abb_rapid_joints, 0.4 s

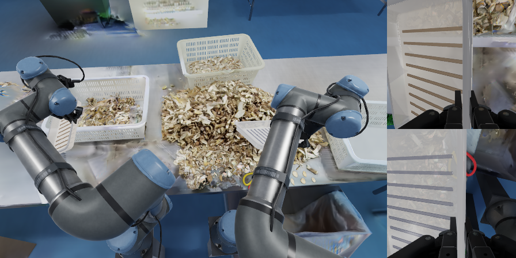R joints -119 -75 -98 -107 105 46, 260 -429 363, -2 30 -95, -98 -21 -5, 10. L joints -47 -81 -97 -83 89 41, 432 431 357, 12 9 -99, 3 -100 -9, 10. Camera -137 -44 1069, 57 -4 -82, -7 -100 0
T_ROB_R: MoveAbsJ [-119.5,-75.3,-97.9,-106.6,104.9,46.1], vmax, fine, tool0;
T_ROB_R: g_MoveTo 9.9;
T_ROB_L: MoveAbsJ [-47.1,-81.5,-96.8,-83.1,89.4,41.0], vmax, fine, tool0;
T_ROB_L: g_MoveTo 9.6;

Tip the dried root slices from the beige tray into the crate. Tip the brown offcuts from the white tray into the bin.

T_ROB_R: MoveAbsJ [-105.9,-65.1,-107.8,-90.0,108.1,38.1], vmax, fine, tool0;
T_ROB_R: g_MoveTo 0.0;
T_ROB_L: MoveAbsJ [-49.9,-72.1,-120.7,-59.4,107.6,40.8], vmax, fine, tool0;
T_ROB_L: g_MoveTo 0.2;
